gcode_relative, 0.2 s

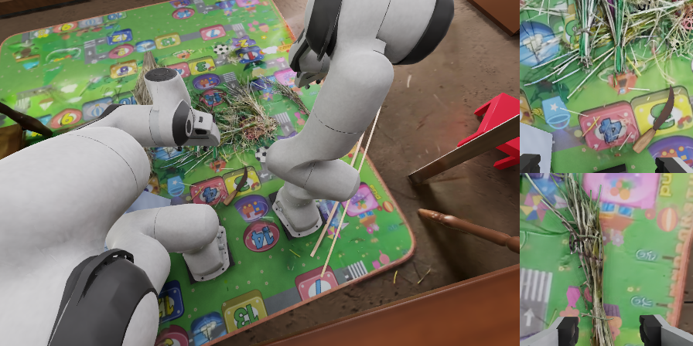R 427 -495 156, 1 -2 -100, 11 -99 2, 46. L 262 92 247, -10 10 -99, -37 -93 -5, 78. Camera -139 6 860, 34 -14 -93, -39 -92 0

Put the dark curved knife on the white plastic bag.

T1 G91 G1 X0.0 Y-0.1 Z11.3 A0.0 B0.1 C0.0 S46.3
T2 G91 G1 X-10.8 Y-17.4 Z-14.4 A0.7 B1.4 C-3.7 S77.8
